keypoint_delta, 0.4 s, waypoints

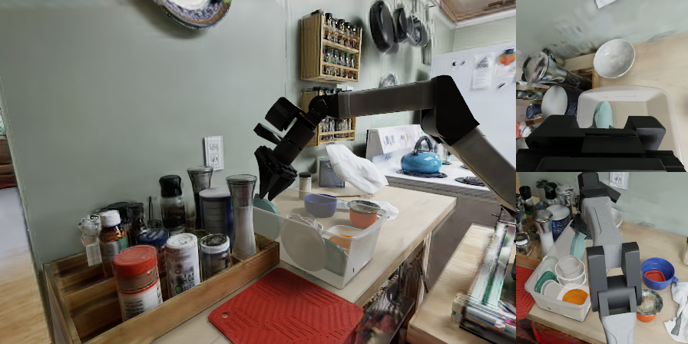R 19 189 604, -61 77 16, 66 39 64, 30. Camera 312, 0 21 98, 100 2 0

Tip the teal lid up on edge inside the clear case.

R501490496503500508497496502
